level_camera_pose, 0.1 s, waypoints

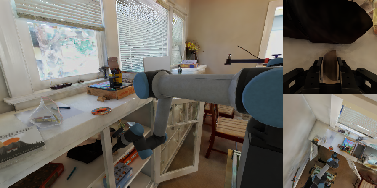R -218 624 793, -65 71 29, 41 0 91, 22. Camera 270, -1 28 96, 100 4 0
R445656448435571529541500591022

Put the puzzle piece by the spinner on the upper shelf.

R445655448435571529541500591038
